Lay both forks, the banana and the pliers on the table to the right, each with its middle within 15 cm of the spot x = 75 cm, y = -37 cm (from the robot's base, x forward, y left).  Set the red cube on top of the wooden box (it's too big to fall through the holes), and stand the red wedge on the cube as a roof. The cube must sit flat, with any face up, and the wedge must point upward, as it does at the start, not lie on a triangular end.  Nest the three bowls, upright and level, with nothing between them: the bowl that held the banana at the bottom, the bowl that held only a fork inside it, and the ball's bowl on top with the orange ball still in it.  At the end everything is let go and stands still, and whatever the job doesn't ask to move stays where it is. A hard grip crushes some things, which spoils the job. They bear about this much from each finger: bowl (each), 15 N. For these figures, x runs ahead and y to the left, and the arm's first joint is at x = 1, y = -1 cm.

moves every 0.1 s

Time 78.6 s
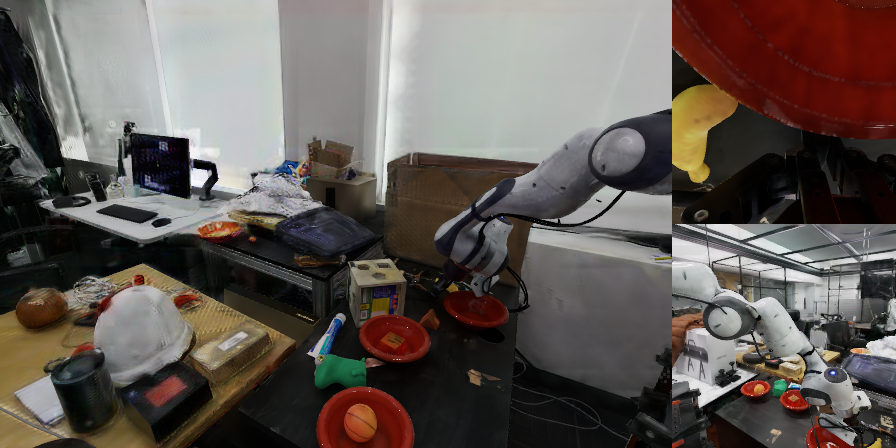C520 R580646482469590530431500427014e625516379

R500500501500500501516
R500500501500500501516
R500500501500500501516
R500501500500500501509
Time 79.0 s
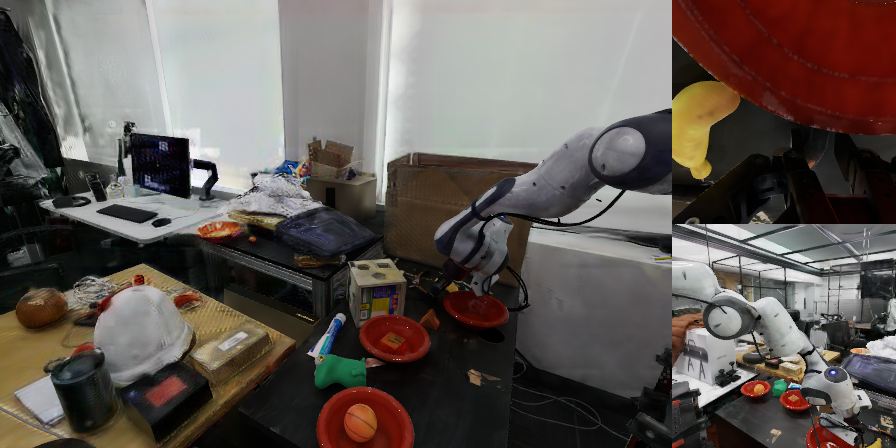C520 R580645482469590530432501427030e625516379

R500502499
R500503499
R499503498
R499503498
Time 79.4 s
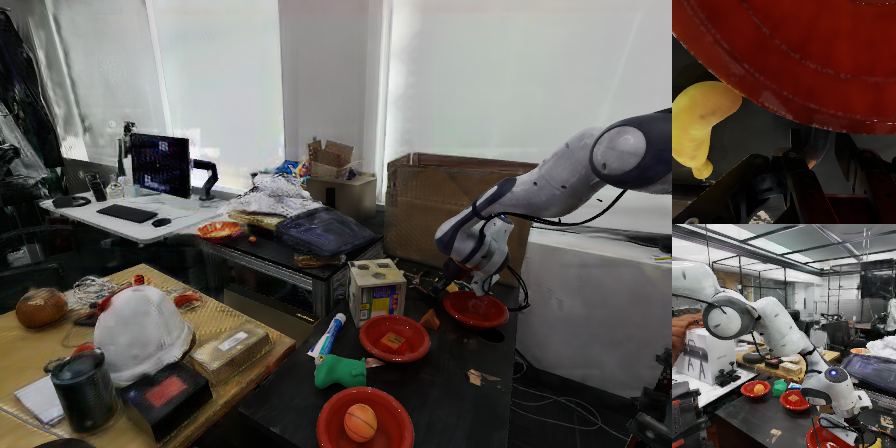C520 R580645482468590530432500427030e626516379

R499503499
R500502500
R500502500
R502489498
R504475495
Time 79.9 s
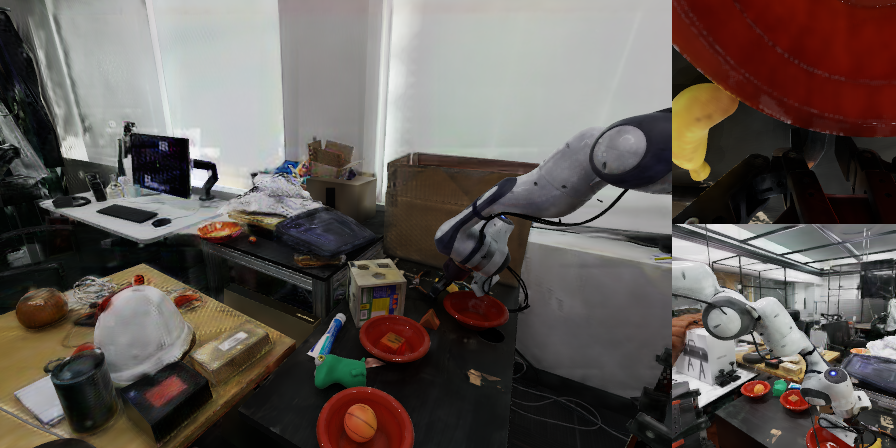C520 R580645482468590530431500427030e626515379

R502464486499505499500
R500454476498510499500
R494456464496516499511
R490461454495521499511
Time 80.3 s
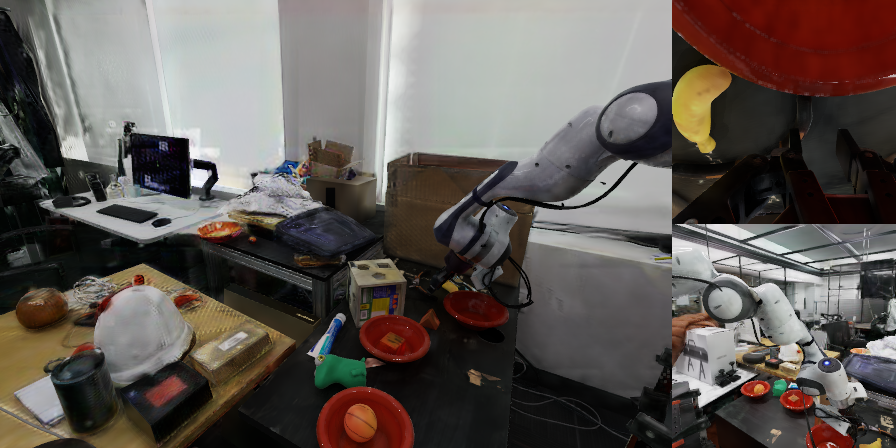C520 R578636478470589533425499434036e624504379

R489467448494524498508
R491471447494526497500
R493472449495527497508
R493471452496528497508
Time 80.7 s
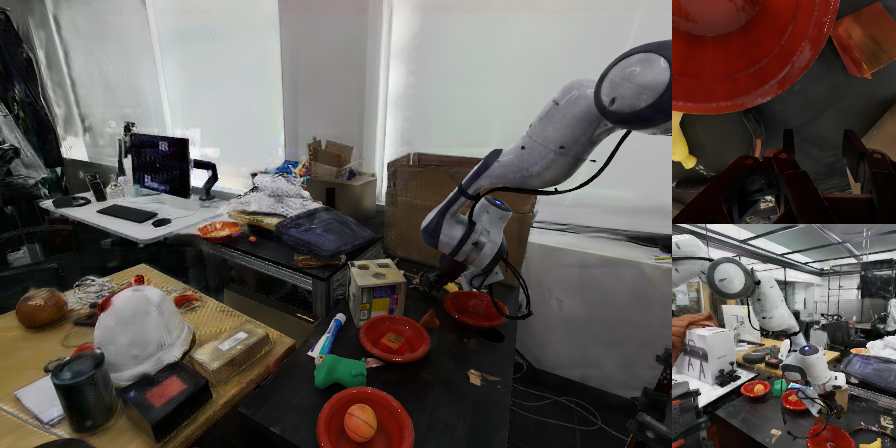C520 R572630464478591535411496454045e613493373

R498476466497521498508
R495476469497520498500
R493477469497522499500
R495480476498518499500
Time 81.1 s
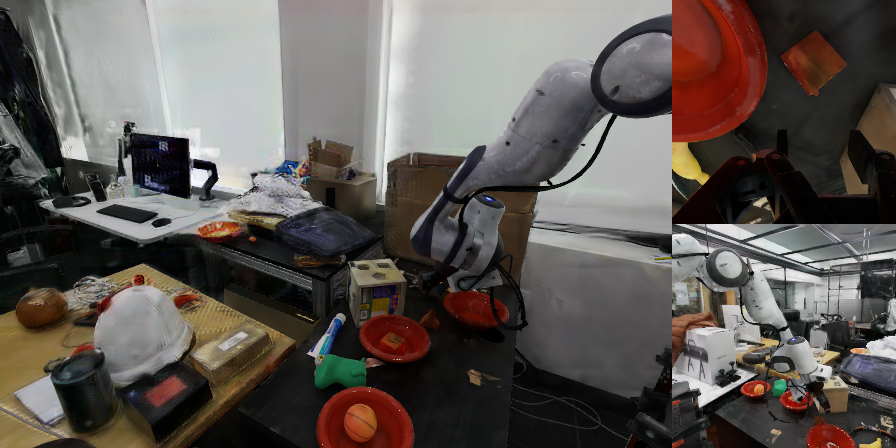C520 R569626454487592536404498472049e600486363

R486481471497519500508
R481482467496521501508
R485483473497518501507
R481483472497520501500
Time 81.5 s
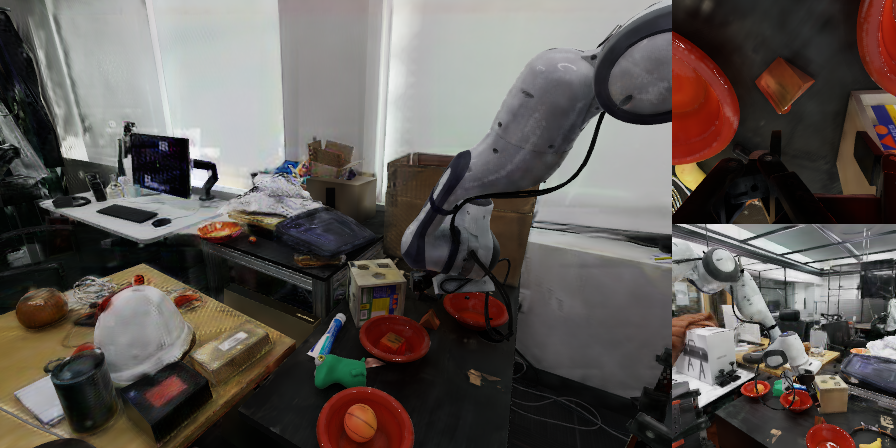C520 R564623445494593536401498489058e588485349

R480485472496523501500
R478487472496526500508
R475488472497527499508
R472491472498528498506
